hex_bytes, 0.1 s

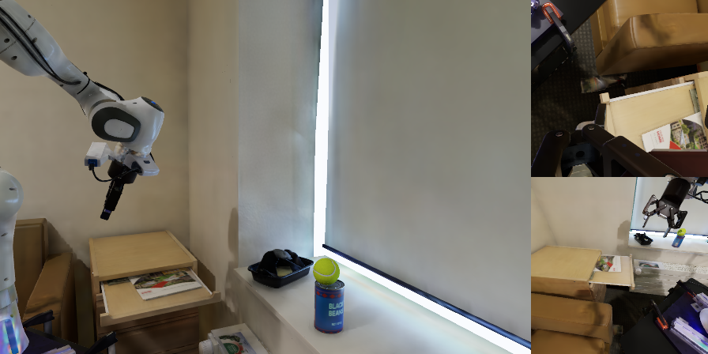R -458 227 1041, -46 87 14, -25 -28 93, 90. Camera 529, 0 12 99, 100 -1 0

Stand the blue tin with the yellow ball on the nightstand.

7338777BB6CA876940000
